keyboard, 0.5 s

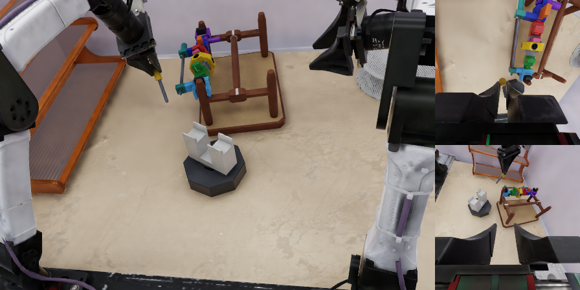R 114 449 623, -92 20 33, 28 -25 93, 42. L -226 511 736, 16 90 40, 97 -21 9, 14. Camera 701, -12 73 68, 99 16 0

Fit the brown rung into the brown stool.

L> a17 f38 s30 k13 q2 x14
